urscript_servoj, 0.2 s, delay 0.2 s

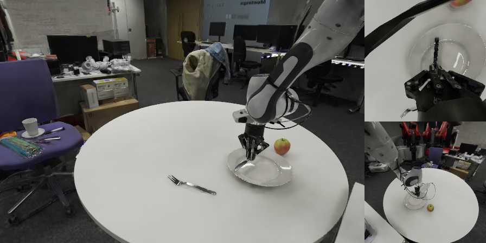R joints -27 27 8 -129 -7 155 -101, 500 -166 41, -2 2 -100, -100 5 3, 10. Camera 179 568 566, 63 -64 -43, -72 -70 0
servoj([-0.4694, 0.4789, 0.1323, -2.2501, -0.1188, 2.7097, -1.7622])
rq_move(225)

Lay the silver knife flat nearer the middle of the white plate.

servoj([-0.4711, 0.4823, 0.1266, -2.2609, -0.1489, 2.7509, -1.7711])
rq_move(254)
